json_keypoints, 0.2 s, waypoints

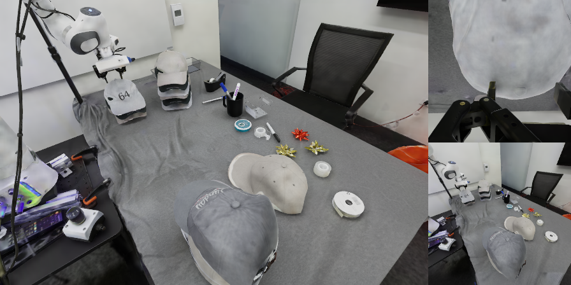R 417 428 163, 2 38 -93, -100 7 1, 70. Camera 265 -715 617, 40 63 -67, 81 -58 -6
{"arm": {"points": [414.2, 383.1, 273.9, 461.5, 424.9, 162.4, 372.0, 431.6, 163.1]}}

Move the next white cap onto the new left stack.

{"arm": {"points": [415.0, 380.5, 273.6, 464.7, 423.1, 163.6, 375.5, 429.3, 162.0]}}
